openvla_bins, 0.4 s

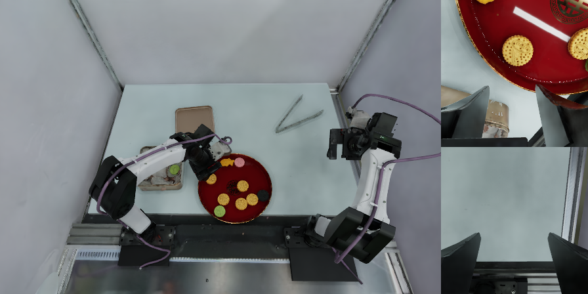R 430 23 855, 2 -7 100, 100 0 -2, 85. L -69 99 961, 33 38 87, 45 74 -49, 59. Camera 959, -2 -51 -86

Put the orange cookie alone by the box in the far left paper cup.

128 128 128 128 128 128 255 140 143 148 129 129 129 177
